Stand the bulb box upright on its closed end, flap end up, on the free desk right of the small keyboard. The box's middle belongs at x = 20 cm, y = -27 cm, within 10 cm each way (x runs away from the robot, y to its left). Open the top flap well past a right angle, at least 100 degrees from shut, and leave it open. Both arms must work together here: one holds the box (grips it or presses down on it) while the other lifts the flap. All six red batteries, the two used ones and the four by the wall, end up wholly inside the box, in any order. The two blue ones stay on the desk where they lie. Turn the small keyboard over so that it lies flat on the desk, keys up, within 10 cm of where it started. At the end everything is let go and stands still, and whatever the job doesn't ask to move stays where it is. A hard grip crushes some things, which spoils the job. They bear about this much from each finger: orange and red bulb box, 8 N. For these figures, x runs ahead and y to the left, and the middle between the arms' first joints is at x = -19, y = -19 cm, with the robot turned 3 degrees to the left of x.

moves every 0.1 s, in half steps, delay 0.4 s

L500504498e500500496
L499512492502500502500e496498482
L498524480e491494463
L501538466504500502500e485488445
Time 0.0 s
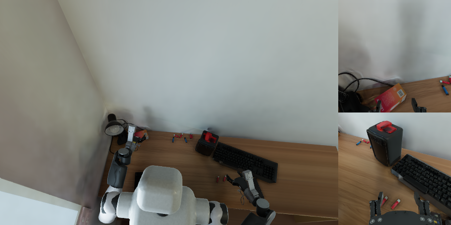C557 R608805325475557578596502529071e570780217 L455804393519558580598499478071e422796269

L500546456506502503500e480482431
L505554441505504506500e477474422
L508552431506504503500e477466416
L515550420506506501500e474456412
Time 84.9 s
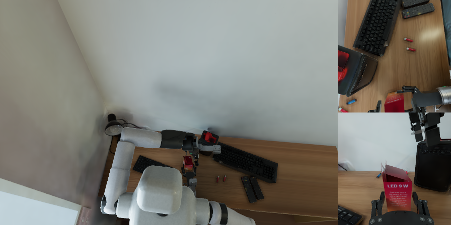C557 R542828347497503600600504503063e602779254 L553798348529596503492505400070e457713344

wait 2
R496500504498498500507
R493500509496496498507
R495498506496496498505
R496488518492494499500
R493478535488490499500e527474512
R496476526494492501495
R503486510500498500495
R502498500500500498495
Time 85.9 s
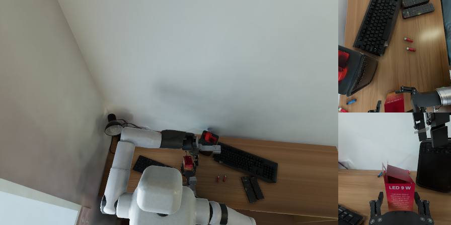C557 R540828349494509599600504506070e604778255 L553798348529596503492505400070e457713344

R500498500500500500495
R502498500502500500495
R502498500502500500495
R502500500500500500495
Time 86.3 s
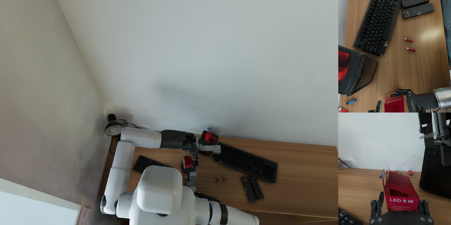C557 R540825353490512599599504509065e606776256 L553798348529596503492505400070e457713344

R500500500500500500495
R500500500500500500495
R500500500500500500495
R500500500500500500495
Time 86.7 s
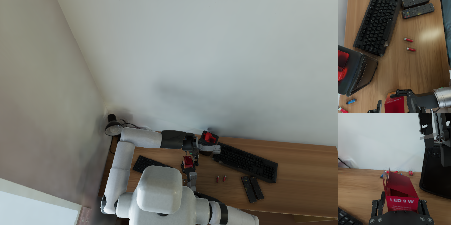C557 R540825353490511599599504510059e606776256 L553798348529596503492505400070e457713344

hold
hold
hold
hold
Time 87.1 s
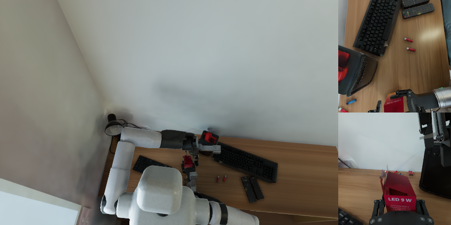C557 R540825353490511599599504510053e606776256 L553798348529596503492505400070e457713344

hold
hold
hold
hold
R500502500
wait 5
R500504500
hold
hold
hold
hold
L480516504500496500500
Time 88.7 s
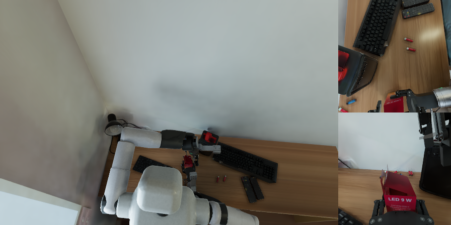C557 R540825353490511599599504509053e606776256 L553798348529596503492505400070e456713344

L462532507
L470526505
L474524504498496502500e490488499
L474524506e490486499
L469524513502496502500
L483512508
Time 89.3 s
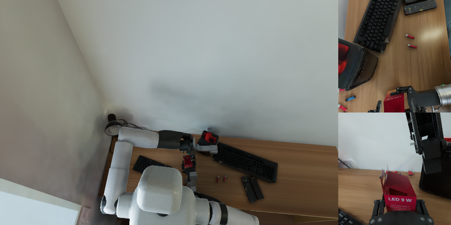C557 R540825353490511599599504509053e606776256 L548802349529596503494505400070e453714344

L486512501
L486514501498498500500
L484514503e496494498
L488512503e500490498
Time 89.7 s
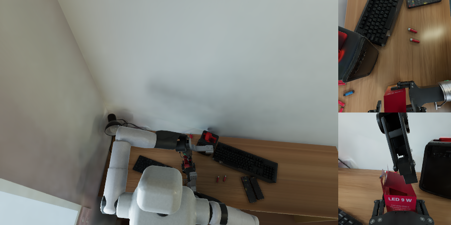C557 R540825353490511599599504509053e606776256 L544806350528596504497505400070e450713344

L488510503502498502500
L488508503
L488508503
L492508503
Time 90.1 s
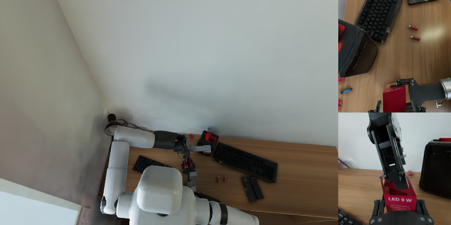C557 R540825353490511599599504509053e606776256 L541809350528596503498504400070e449714345

L498506500
L500502500
hold
hold
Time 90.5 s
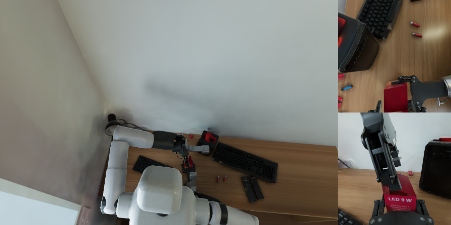C557 R540825353490511599599504509053e606776256 L539810351528596504499504400070e448713345

L500508500
L502514502
L500516502
L502514502
L502510502
L502508502
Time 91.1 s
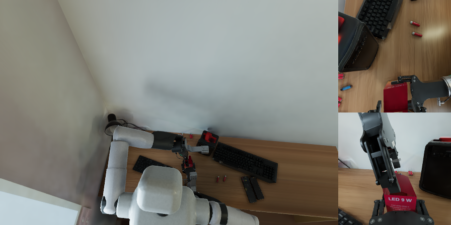C557 R540825353490511599599504509053e606776256 L539812351528596504498504400070e448714345

L500510502
L500508500500498500495
L500502500500498500495
L502500500498500500495
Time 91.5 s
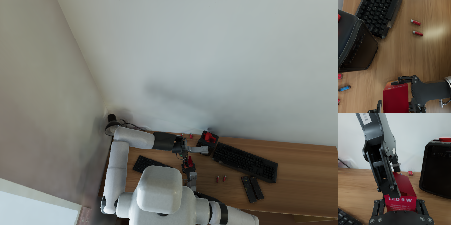C557 R540825353490511599599504509053e606776256 L539814351528596504499504400070e448715345

L502500500500500500495
L500500504502500500495
L500500500500500500495
L500500498498500500495
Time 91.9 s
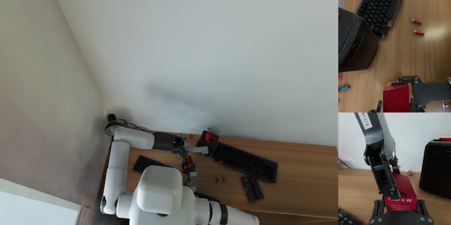C557 R540825353490511599599504509053e606776256 L539815351528596503499503400065e448716345

L500500500500500500495
hold
hold
hold
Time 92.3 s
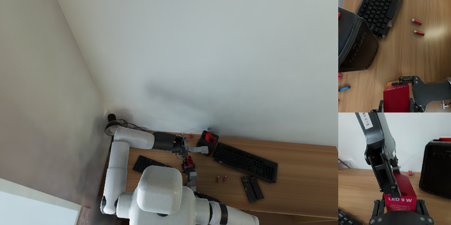C557 R540825353490511599599504509053e606776256 L539815351528596503499503400058e448716345

hold
hold
hold
hold
